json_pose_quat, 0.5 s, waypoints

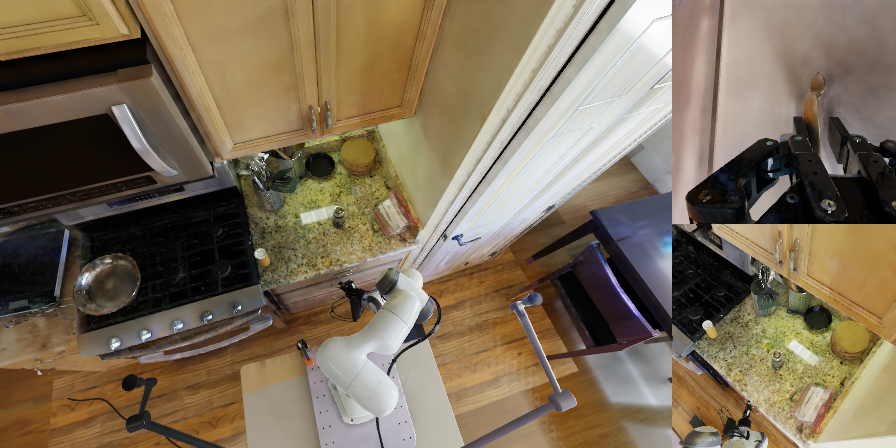R 433 -85 -287, 69 57 -44, 54 0 84, 25. Camera 4 59 1400, 42 -11 -90, -25 -97 0
{"arm": {"position": [0.433, -0.085, -0.287], "rotation": [0.138, 0.490, 0.693, 0.510], "gripper": 0.025}}

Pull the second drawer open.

{"arm": {"position": [0.429, -0.087, -0.291], "rotation": [0.136, 0.488, 0.700, 0.504], "gripper": 0.026}}
